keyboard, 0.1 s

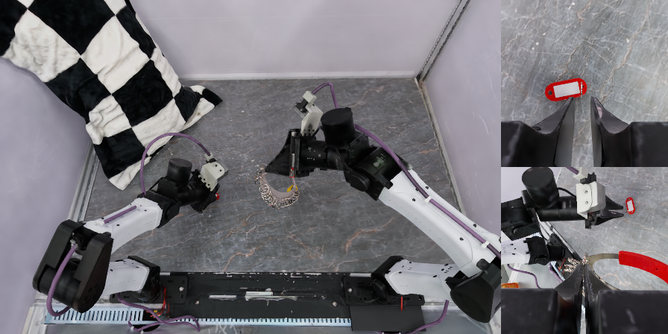R 26 678 384, -82 44 37, 57 68 45, 2. L -139 920 425, 55 68 49, 64 4 -77, 14. Camera 963, -3 87 49, 100 3 0

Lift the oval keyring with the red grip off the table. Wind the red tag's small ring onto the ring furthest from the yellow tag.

R> x2 L> d1 f1 w1 x1
